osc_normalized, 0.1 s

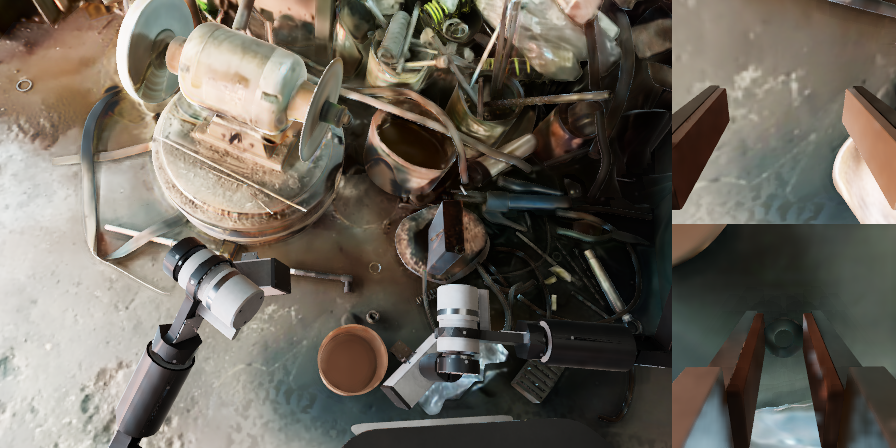R 281 18 37, 6 5 -100, 65 -76 0, 15. L 422 279 132, 9 -25 -97, 0 -97 25, 48. Camera 222 201 950, 37 -6 -93, -5 -100 5

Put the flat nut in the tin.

[0.014, -0.011, 0.145, 0.018, 0.005, 0.054, 0.74, 0.000, 0.000, 0.000, 0.000, 0.000, 0.000, -0.25]
